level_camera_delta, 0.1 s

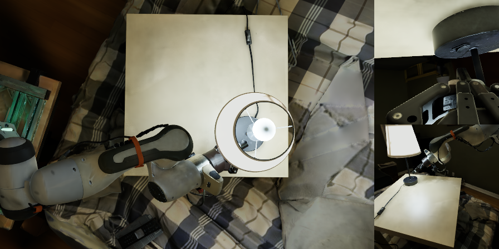R 184 1392 8, 76 53 38, -34 -16 92, 0. Camera 1895, 0 100 6, 100 0 0

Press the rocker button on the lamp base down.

R513504509502499501500
